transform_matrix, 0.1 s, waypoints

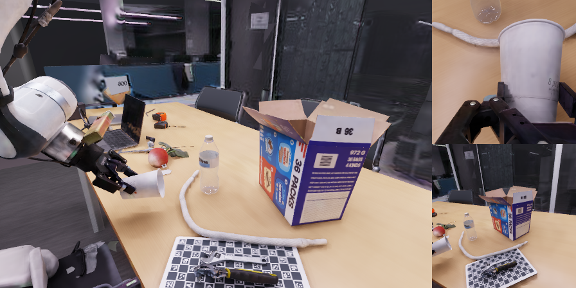R 292 379 106, 67 -23 -70, -41 -91 -10, 65. Camera 166 -208 454, 53 76 -38, 82 -57 0
matrix: 0.616 -0.406 0.675 0.292 -0.350 -0.909 -0.228 0.379 0.706 -0.096 -0.702 0.106; gripper: 0.065

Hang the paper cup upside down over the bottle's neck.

matrix: 0.349 -0.634 0.690 0.330 -0.727 -0.648 -0.227 0.374 0.591 -0.422 -0.687 0.150
